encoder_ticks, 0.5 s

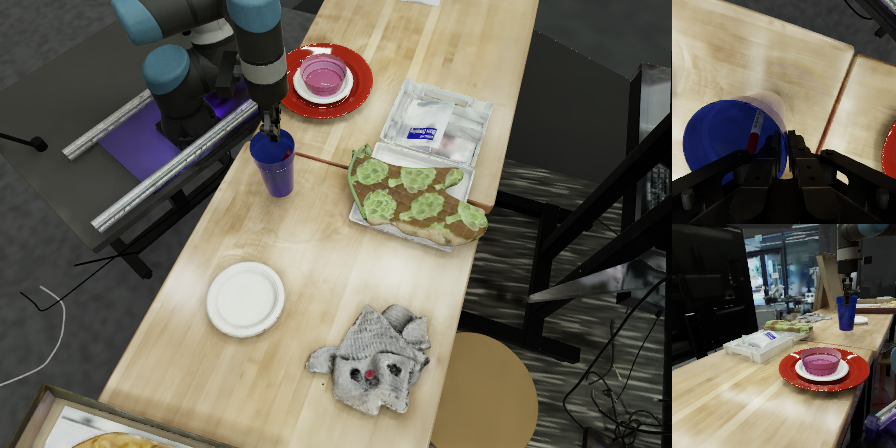R joints -199 -110 116 -99 -92 121, 381 2 174, 4 -5 -100, -64 77 -6, 7. Camera 858 -348 900, -30 34 -89, 75 67 0
-217,798,3362,924,1002,3428,7

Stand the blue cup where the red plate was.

-207,772,3401,911,1001,3436,0
